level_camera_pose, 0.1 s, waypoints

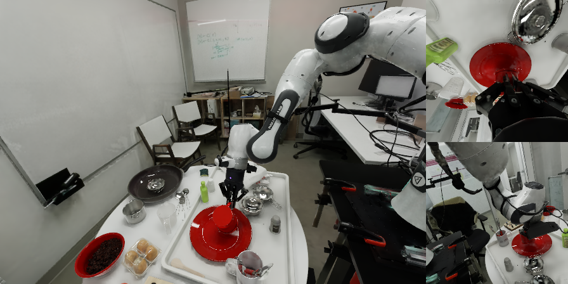R 30 557 522, -20 92 -34, 84 -2 -55, 13. Camera 669, -3 44 90, 100 8 0
R508639381480592466584498445013

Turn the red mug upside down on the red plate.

R504648383464575445584500445000
